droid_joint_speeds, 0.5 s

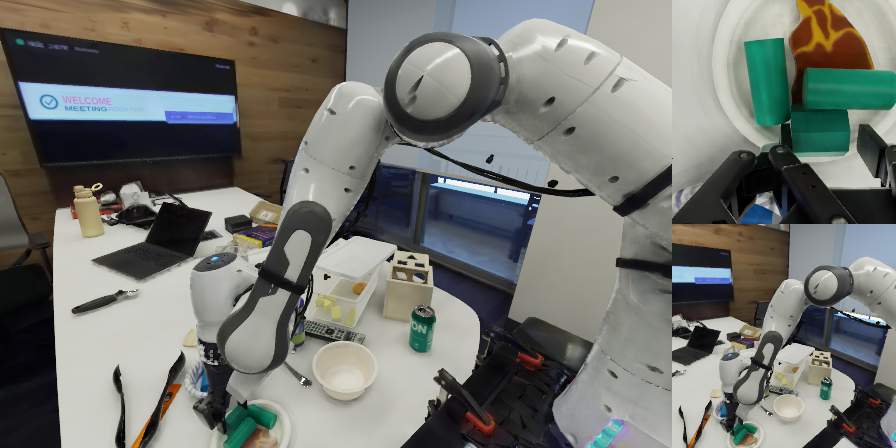R joints 27 57 9 -101 -17 157 25, 494 371 41, -1 1 -100, -37 93 1, 52. Camera 43 505 609, 71 -62 -34, -65 -76 3

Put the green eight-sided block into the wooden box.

[0.00, 0.00, 0.00, 0.00, 0.00, 0.00, 0.00, 0.41]
